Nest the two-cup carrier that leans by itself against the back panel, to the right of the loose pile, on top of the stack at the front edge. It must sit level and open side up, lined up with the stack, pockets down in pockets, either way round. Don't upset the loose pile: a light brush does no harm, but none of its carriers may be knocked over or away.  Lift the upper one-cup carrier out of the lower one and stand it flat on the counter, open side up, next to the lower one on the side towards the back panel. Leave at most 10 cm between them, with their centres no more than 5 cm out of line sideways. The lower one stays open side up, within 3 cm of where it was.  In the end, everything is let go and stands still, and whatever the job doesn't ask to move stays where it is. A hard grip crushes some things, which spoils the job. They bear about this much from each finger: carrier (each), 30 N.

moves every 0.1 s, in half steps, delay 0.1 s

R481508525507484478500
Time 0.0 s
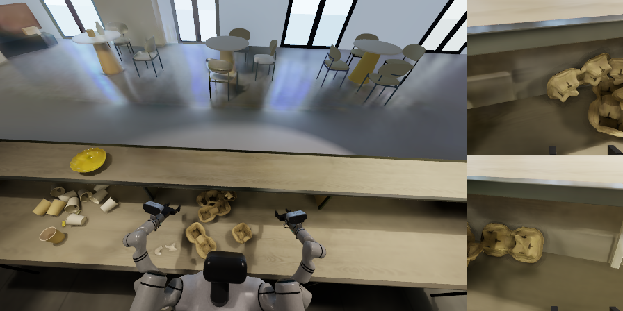C549 R577757365482559579597500522064e573745267 L414758372523560577596500471065e412745275

R463516552514470457500
R451520561516466453500
R455520560516466453500e504498506
R455518562516466453500e516492507
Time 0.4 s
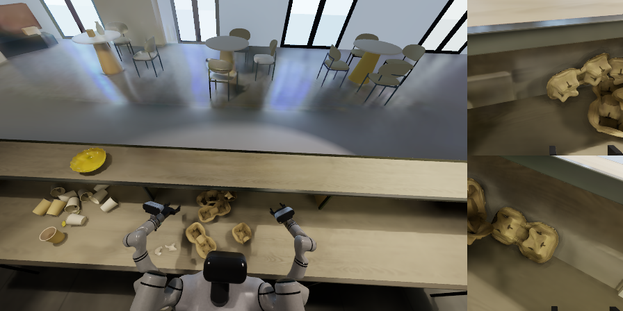C549 R569761375482557580586469541064e571746269 L414758372523560577596500471065e412745275

R463516562518466451500
R461516562518466451500
R459518560516466451500
R457516562516466451500
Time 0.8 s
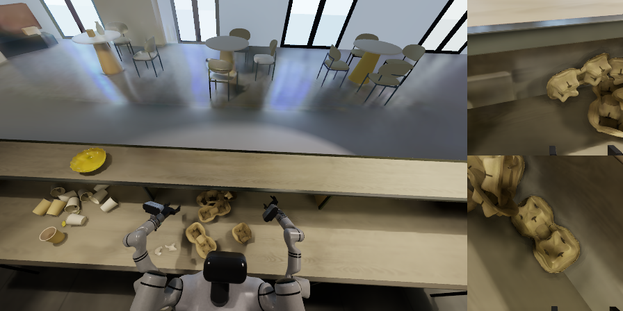C549 R560766388480554582555437555064e573744273 L414758372523560577596500471065e412745275

R457516562518466451500e520478539
R457514562518466451500e522474543
R461514562517466449500
R478504539511480471500
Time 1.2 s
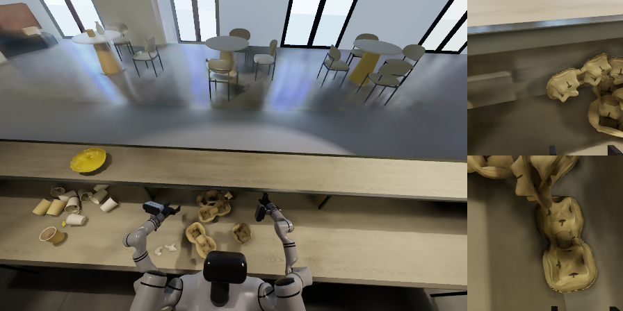C549 R550770400478552583513418555064e576740280 L414758372523560577596500471065e412745275

R495496512504496494500
R504498502
hold
hold
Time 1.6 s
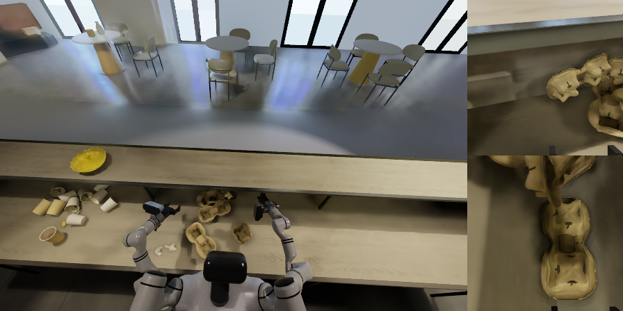C549 R549770403478551583504415553064e576738285 L414758372523560577596500471065e412745275

hold
R477512521
R454524542
R436524551
R438524551
R454518542
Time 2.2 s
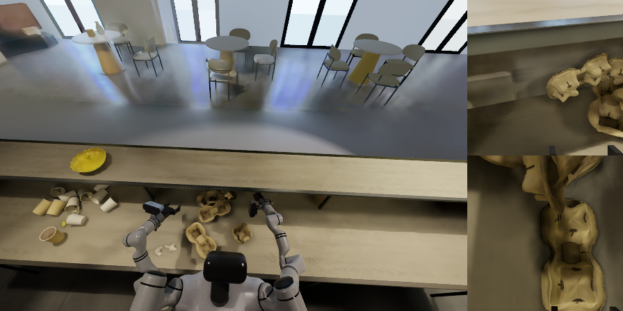C549 R541776411479551583504415553064e570738291 L414758372523560577596500471065e412745275

R468514534
R481512529e494478530
R485512525e498476530
R495506526
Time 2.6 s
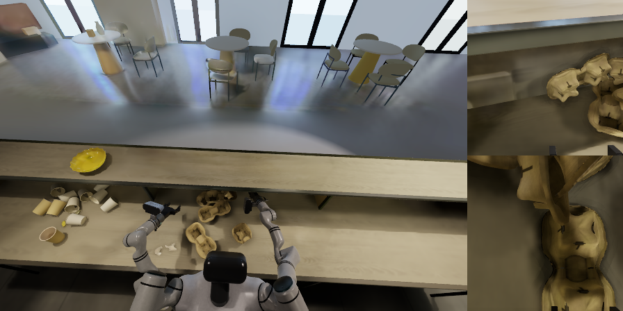C549 R535780418478551583504416553064e565734298 L414758372523560577596500471065e412745275

R495508526
R495502516500498500494
R496496506500498500494
R500496504500500500488
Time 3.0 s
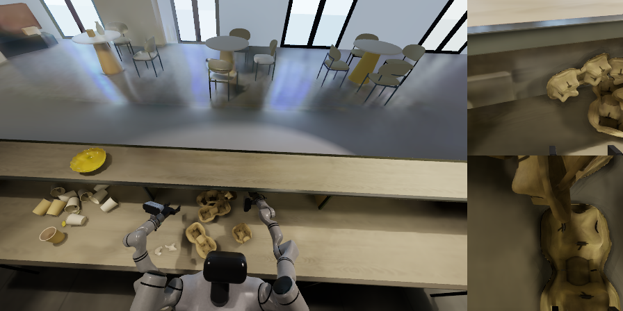C549 R534781421478551583503416553061e564731302 L414758372523560577596500471065e412745275

R500500502500500500488
R500500500500500500488
R500500500500500500488
R502500500500500500494
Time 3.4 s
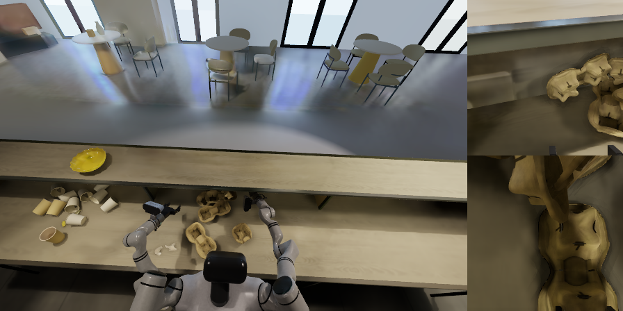C549 R534781422477551583503415553055e564731302 L414758372523560577596500471065e412745275

R502500500500500500494
R500500500500500500494
R500500500500500500504
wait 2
R524494497
R548490492
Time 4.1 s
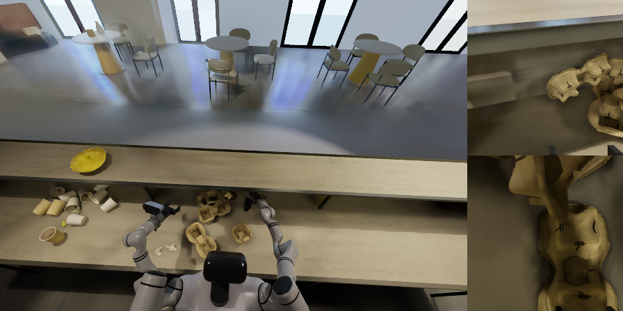C549 R534781421477551583503415553055e565730302 L414758372523560577596500471065e412745275

R582490490 L510498494502506498500
R596494489 L517494487502514496500
R593484475 L533492472503524490500e473492475
R576474458 L544486462507534486500e468490470
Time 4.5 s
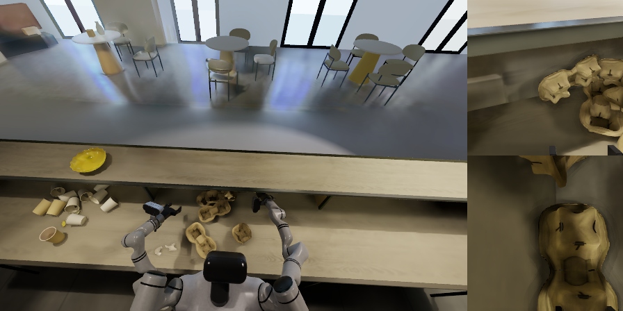C549 R549779419477551583502415553055e576729298 L417757370531558575593498463065e411744274

R545464430498494498500 L548488458507538486500
R523456409496488496500 L548486458507538484500
R503446402492476494500 L550484457507538484500
R493444400490466493500 L548484460507536486500
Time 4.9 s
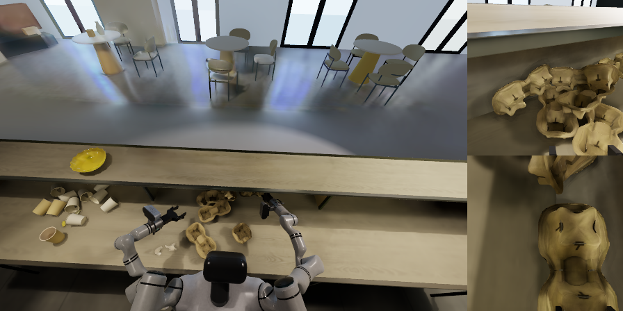C549 R555770404471553580498416555055e589728286 L428754361557549566578492439065e406742271

R481436403492462494500 L550484459507538486500
R477438401492462498500 L552482459507538484500
R463444406498460504500 L552482459507538484500
R453452408504460510500 L552482457507540486500
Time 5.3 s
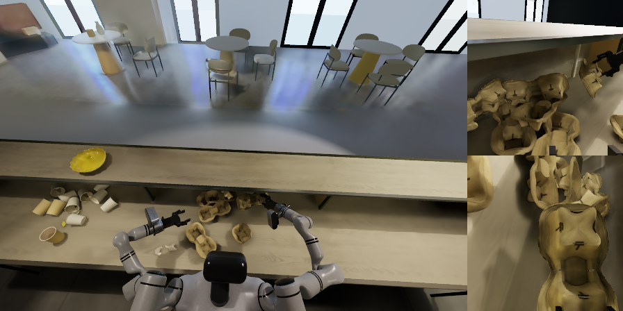C549 R550757383452557566479419555055e601720278 L438751352578538550558488419065e403740273

R435460411513462521500 L552482457507540486500
R426464416517462529500 L552482459509538486500
R414470416520462535500 L554482459509538484500
R410468418522462537500 L554482457507540484500
